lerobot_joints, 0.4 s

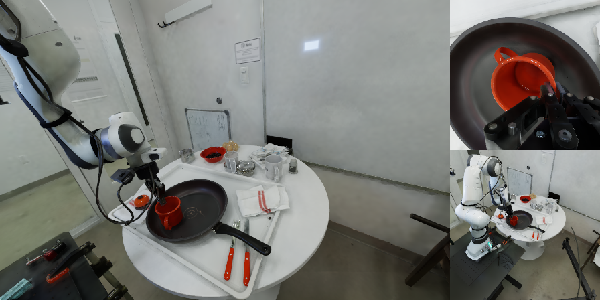R joints 4 24 6 -139 -37 155 49, 440 66 91, -4 -23 -97, 9 97 -23, 8. Camera 208 -462 517, 70 56 -44, 56 -81 -14
{"j1.pos": 4.0, "j2.pos": 23.9, "j3.pos": 5.5, "j4.pos": -139.4, "j5.pos": -36.7, "j6.pos": 154.8, "j7.pos": 49.3, "grip.pos": 8}

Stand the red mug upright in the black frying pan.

{"j1.pos": 4.9, "j2.pos": 26.0, "j3.pos": 4.3, "j4.pos": -137.5, "j5.pos": -38.8, "j6.pos": 155.3, "j7.pos": 51.2, "grip.pos": 1}
